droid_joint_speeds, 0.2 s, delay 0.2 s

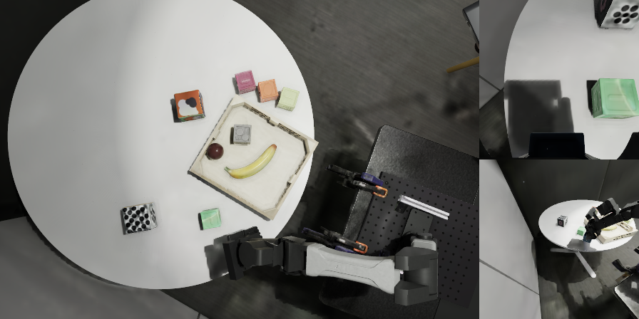R joints 19 120 85 -14 -10 -11, 479 185 75, 56 37 -74, 55 -83 -1, 47. Camera 551 -2 1073, 3 -4 -100, -93 -36 -1

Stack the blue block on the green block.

[-0.19, 0.62, 1.04, -0.46, -0.07, -0.14, 0.95]
